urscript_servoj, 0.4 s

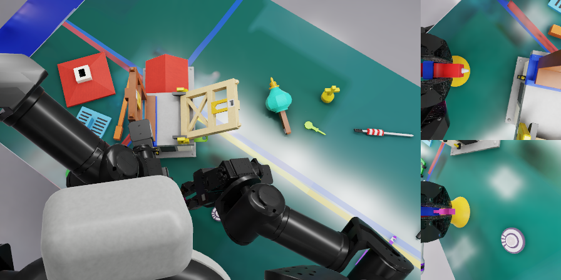R joints -16 -45 53 -139 -157 -51 -71, 231 -33 72, -12 49 -86, -96 -27 -2, 9. L joints 69 167 48 -136 -162 -38 42, 238 30 90, 1 2 -100, 27 -96 -2, 22. Camera 78 -111 1114, 29 2 -96, 6 -100 0
servoj([-0.2707, -0.7841, 0.9232, -2.4253, -2.7427, -0.8862, -1.2323]) # right
rq_move(229) # right
servoj([1.2067, 2.9084, 0.8423, -2.3736, -2.8193, -0.6607, 0.7248]) # left
rq_move(194) # left

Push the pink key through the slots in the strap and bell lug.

servoj([-0.2767, -0.7765, 0.9348, -2.4233, -2.7354, -0.8965, -1.2326]) # right
rq_move(255) # right
servoj([1.2067, 2.9050, 0.8418, -2.3755, -2.8216, -0.6618, 0.7248]) # left
rq_move(255) # left
